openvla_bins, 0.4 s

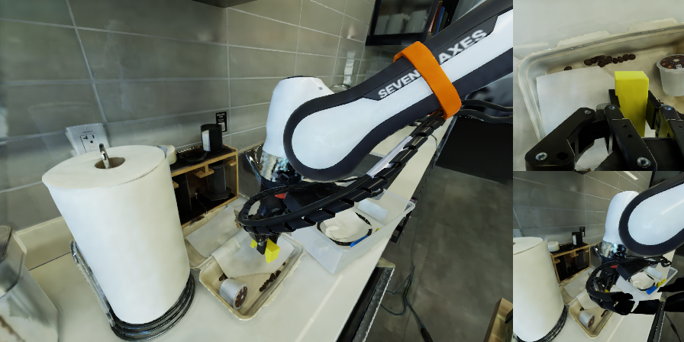R 23 166 458, -14 93 34, -76 12 -64, 30. Camera 453, 3 -89 -46

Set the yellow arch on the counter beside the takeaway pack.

128 129 128 127 129 129 1
